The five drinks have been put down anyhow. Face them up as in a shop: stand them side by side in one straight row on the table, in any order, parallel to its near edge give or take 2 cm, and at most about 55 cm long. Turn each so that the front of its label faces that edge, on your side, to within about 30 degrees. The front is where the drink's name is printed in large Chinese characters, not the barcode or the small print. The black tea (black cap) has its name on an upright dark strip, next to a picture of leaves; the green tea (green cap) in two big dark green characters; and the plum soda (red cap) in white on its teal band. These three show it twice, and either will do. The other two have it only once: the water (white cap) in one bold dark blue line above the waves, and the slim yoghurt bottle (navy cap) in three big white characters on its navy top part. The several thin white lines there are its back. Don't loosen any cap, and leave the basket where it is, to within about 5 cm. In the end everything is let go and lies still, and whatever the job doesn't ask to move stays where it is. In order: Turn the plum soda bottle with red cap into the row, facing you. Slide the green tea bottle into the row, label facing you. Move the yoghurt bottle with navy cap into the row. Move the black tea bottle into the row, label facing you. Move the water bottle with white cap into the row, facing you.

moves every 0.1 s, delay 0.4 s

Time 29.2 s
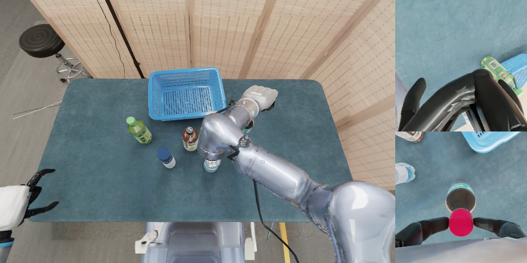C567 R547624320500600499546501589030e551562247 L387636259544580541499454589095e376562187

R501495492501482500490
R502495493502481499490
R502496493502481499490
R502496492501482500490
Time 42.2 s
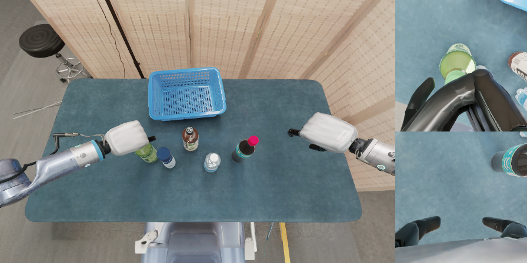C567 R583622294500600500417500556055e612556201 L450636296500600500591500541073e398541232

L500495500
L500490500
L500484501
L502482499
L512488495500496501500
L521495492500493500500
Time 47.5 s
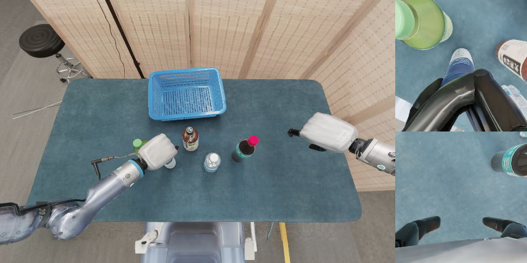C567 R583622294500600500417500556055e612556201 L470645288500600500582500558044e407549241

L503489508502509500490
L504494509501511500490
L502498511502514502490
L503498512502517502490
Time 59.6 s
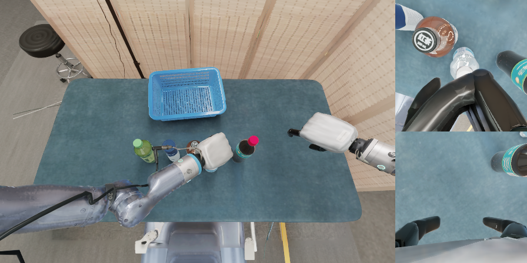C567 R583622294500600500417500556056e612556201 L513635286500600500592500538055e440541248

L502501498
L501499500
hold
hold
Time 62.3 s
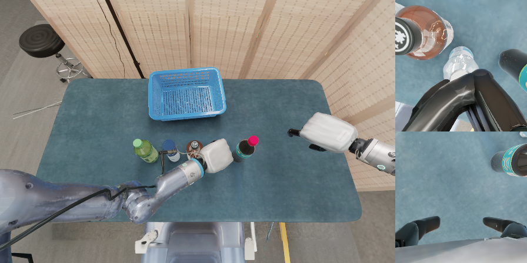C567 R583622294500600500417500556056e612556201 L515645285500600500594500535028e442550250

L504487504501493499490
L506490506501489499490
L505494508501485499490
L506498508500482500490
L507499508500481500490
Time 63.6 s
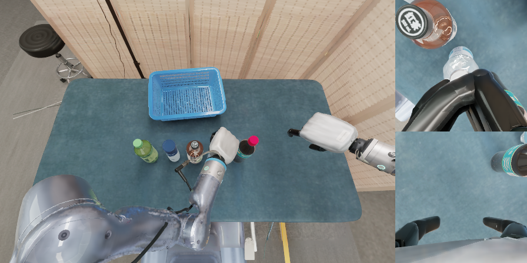C567 R583622294500600500417500556056e612556201 L519641293499600500561501579028e469547243

L503505502500493500490
L501505501
L500506502500498500490
L501506502
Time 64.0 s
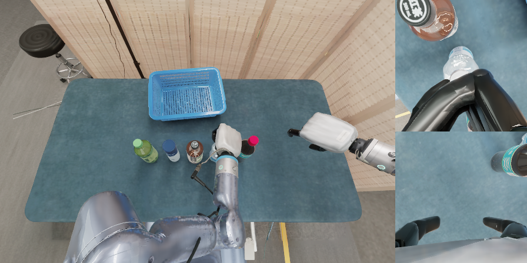C567 R583622294500600500417500556056e612556201 L521641295500600500542500591028e478552238

L501506501
L500504501
L500501502
hold
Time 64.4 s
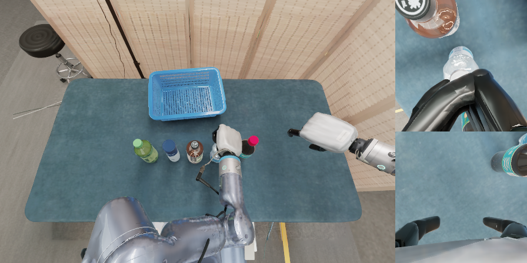C567 R583622294500600500417500556057e612556201 L522644296500600499536501593028e481556236

hold
hold
L499500501501499500537
L499500500501499500537
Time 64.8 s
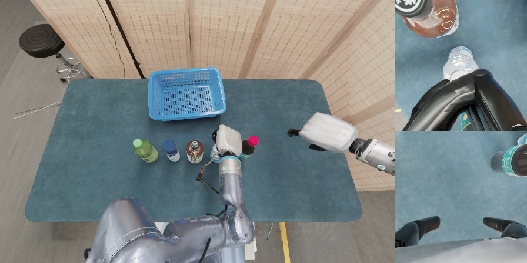C567 R583622294500600500417500556057e612556201 L522645296500600499535501594028e482557236

L500500499500500500527
L501500499500500500507
hold
hold
hold
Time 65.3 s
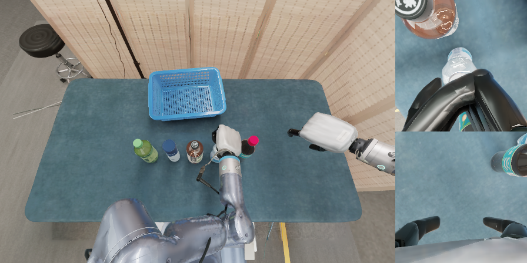C567 R583622294500600500417500556057e612556201 L522645296500600500535500594053e482558236

L500495499
L500489500
L497475501500502500500
L494466500500504500500
L487457500501507499500
L481453498500511499500
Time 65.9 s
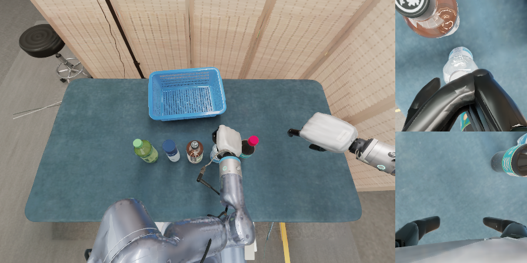C567 R583622294500600500417500556057e612556201 L522644296500600500535500594055e481556236

L474453497500514500500
L471456496501515500500
L469472495500513499500
L472487497500510499500
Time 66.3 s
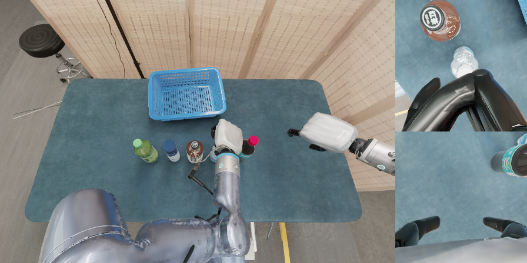C567 R583622294500600500417500556057e612556201 L519630295500600499543501590055e473543239

L476495496500508500500
L486497498500505500500
L488499499500503500500
L488500497500503500500
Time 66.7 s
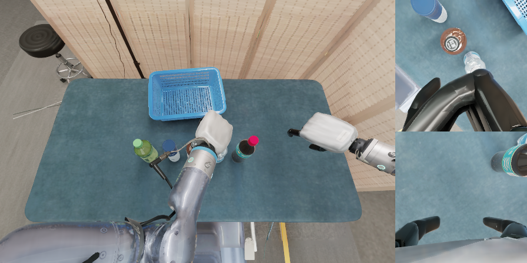C567 R583622294500600500417500556057e612556201 L507615292500600500560500580055e453527240

L487500498500503500500
L489500499
L491500499500501500500
L492500499
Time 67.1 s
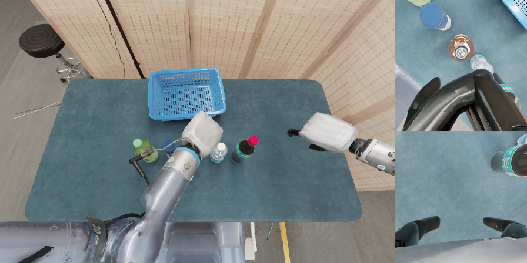C567 R583622294500600500417500556057e612556201 L501614291500600500566500575055e443524240

L492500499500502500500
L492500499e485501500
L493500499
L496500499
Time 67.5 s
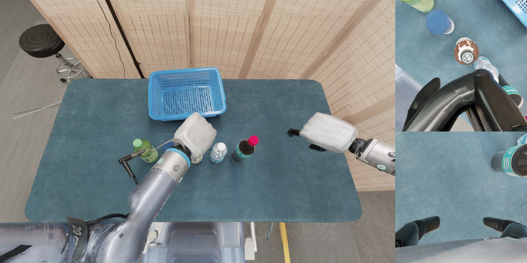C567 R583622294500600500417500556057e612556201 L498614290500600500568500573055e438524240

L498499501
hold
hold
hold
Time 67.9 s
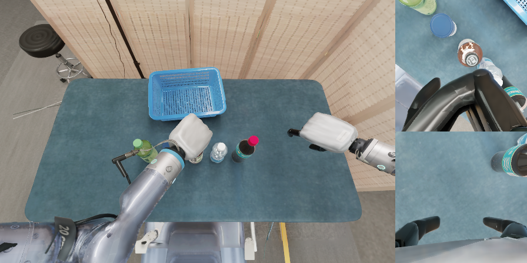C567 R583622294500600500417500556057e612556201 L495615290500600500570500572055e435524240

hold
hold
hold
hold
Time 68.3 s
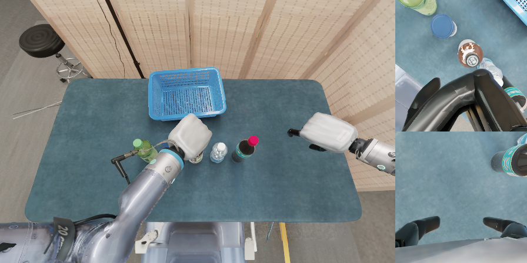C567 R583622294500600500417500556057e612556201 L495614290500600500570500572056e434524240

hold
hold
hold
hold
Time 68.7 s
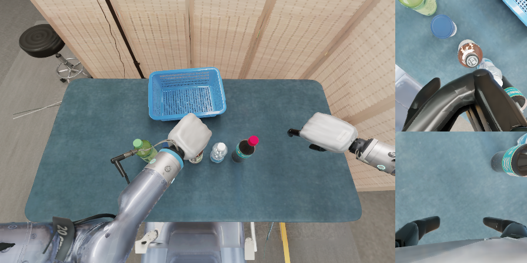C567 R583622294500600500417500556057e612556201 L495614290500600500570500572056e434524240

hold
hold
hold
hold
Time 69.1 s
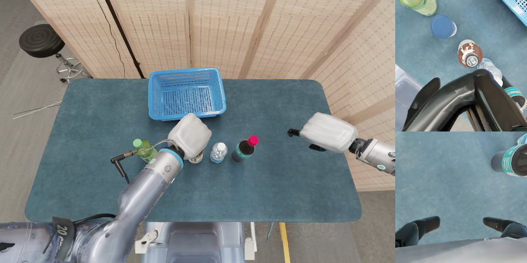C567 R583622294500600500417500556057e612556201 L495614290500600500570500572056e434524240

done
